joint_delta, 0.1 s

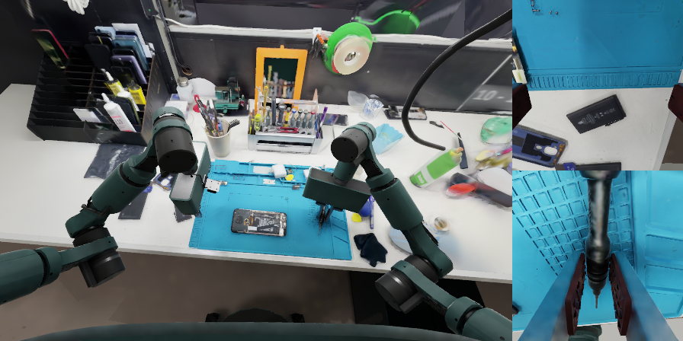R joints 145 -105 60 73 29 -125 -115, 463 -197 23, -27 9 -96, -32 -95 0, 14. L joints -130 -103 147 -103 -22 128 26, 480 145 97, 0 0 -100, -100 9 0, 86. Base. Head 0 57. Camera 213 1 638, 55 0 -83, 1 -100 0

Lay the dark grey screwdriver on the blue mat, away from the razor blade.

R496497503494493504495520 L501499499500502501501500 B500500500
